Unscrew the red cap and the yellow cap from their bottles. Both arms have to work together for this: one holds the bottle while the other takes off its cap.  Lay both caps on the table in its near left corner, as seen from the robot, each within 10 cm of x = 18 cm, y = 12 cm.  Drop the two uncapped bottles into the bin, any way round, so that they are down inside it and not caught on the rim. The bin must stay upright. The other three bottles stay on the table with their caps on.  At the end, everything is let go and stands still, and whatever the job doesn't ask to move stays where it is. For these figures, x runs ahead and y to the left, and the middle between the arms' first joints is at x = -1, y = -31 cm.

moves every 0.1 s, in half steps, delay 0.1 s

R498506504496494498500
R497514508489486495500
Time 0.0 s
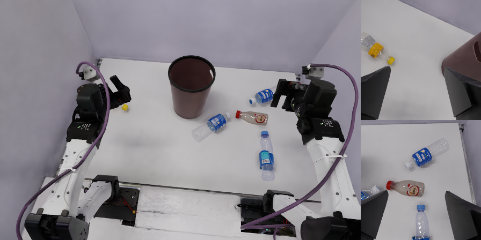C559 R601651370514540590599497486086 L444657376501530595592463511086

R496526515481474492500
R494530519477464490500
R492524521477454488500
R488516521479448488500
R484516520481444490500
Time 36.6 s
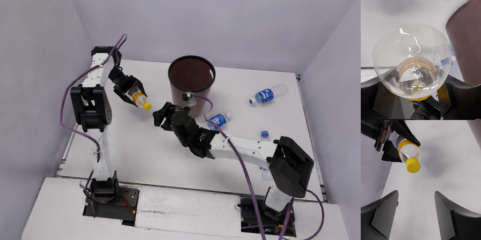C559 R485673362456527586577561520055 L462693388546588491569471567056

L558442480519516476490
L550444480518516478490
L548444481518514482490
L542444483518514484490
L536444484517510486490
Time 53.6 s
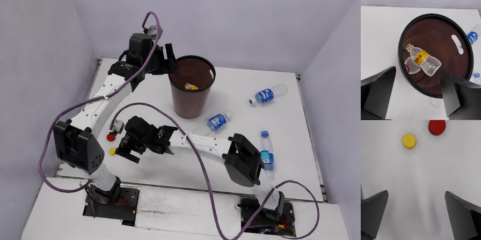C559 R454699336430567523525492597086 L492650402545546576588462471069

R492442515506498515500 L427546440476510523500
R488438515508498517500 L427548440476510523500
R490438515508500515500 L429548441476510521500
R490438517508500515500 L431550441476508521500
R490442515508500515500 L431552441474508521500
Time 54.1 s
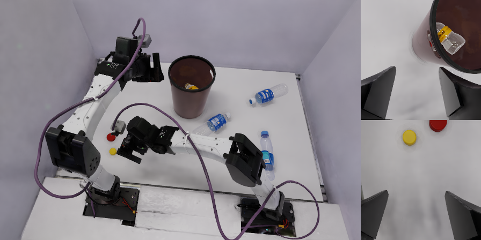C559 R455700335430568522524493597086 L479658396540561569592469474069

R491454513505500511500 L433552441474510521500
R493474507503500508500 L433552443476510521500
R494494501 L433554443476510521500
R496504498 L435556441474510519500
R496504498 L435552443476510519500
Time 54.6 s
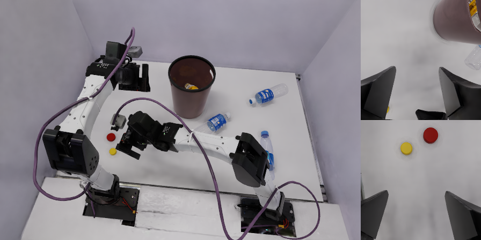C559 R454692338425562525525492596086 L463669388531576557595479477069

R496504500 L435552443476510519500
R496504500 L437554440474510519500
R498504500 L437554440474512519500
R500508498 L435554441474510521500
R502512498 L433558439472510523500
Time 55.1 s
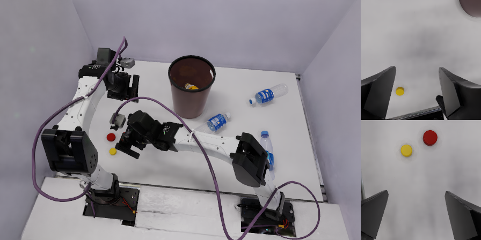C559 R453690338425561525525492596086 L451678381524586545596486477069

R502514498 L433562439472510523500
R502512498 L435562437470512523500
R502512498 L435564437470512523500
R502512498 L437566435468512522500
R502512498 L438568434466512522500
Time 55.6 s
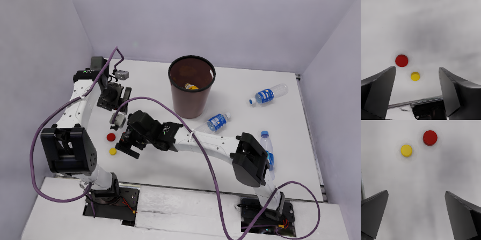C559 R453690338425561525525492596086 L438688372514594532596495474069

R502512500 L440570434466512522500
R502510500 L447566437468514520500
R502510500 L460552446473512515500
R502506498 L467542453475510513500
L472536461479510510500
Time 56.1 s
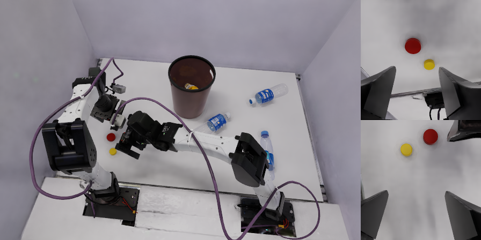C559 R453691338425562525525492596086 L429698364506598518595500469069

L476536460479508510500
L478534462481508508500
L482530468483506506500
L487520475487504505500
L487518477488504503500
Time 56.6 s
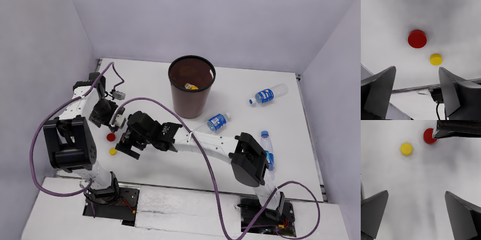C559 R453692338425562525525492596086 L425703360501600510594502465069

L489520477488504503500
L489522475488504503500
L489524477487504505500
L492520479488502503500
L492516483490502503500
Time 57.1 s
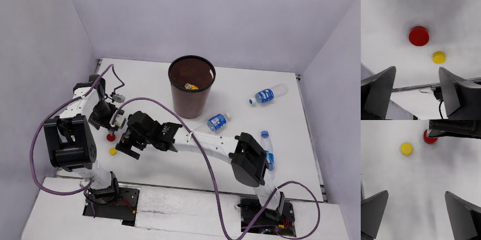C559 R453692338425562525525492596086 L423705358499600506593503463069

L494512485492500501500
L496510484492500501500
L498510486492500501500
L498508486492500501500
L498508486494500501500
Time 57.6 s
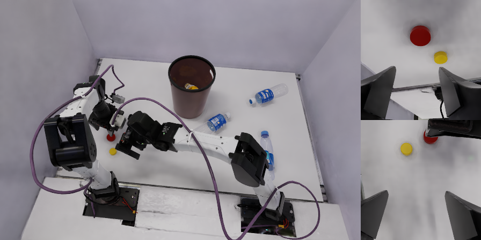C559 R453692338425562525525492596086 L423706358499600505593503463069

L500508486494500501500
L501504488
L499502494
L500500496
L500500496
